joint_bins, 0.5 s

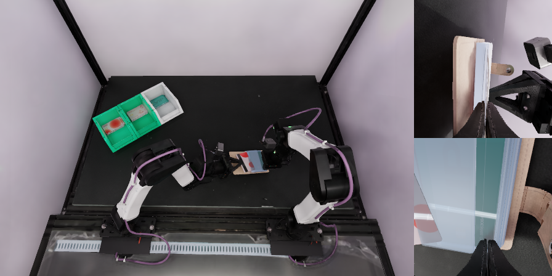R joints 8 93 51 -49 -17 -5, 242 -224 30, -6 28 -96, 21 -93 -29, 0. L joints -53 126 43 66 15 -85, 256 -117 39, 34 -90 -26, 9 -25 96, 0. Camera -171 -12 956, 51 3 -86, 2 -100 -2

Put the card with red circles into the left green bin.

129 128 128 128 128 128 0 128 128 128 128 128 128 0
